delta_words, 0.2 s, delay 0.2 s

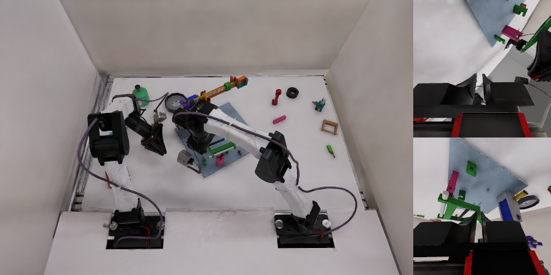R -4 814 469, 5 99 14, -86 -3 51, 9. L -185 869 443, 72 64 -27, 67 -75 1, 17. Camera 950, -1 87 50, 100 1 0

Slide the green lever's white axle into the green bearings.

R left 25 down 25 away 8 tipaway 1 ccw 5 close 9 L open 1
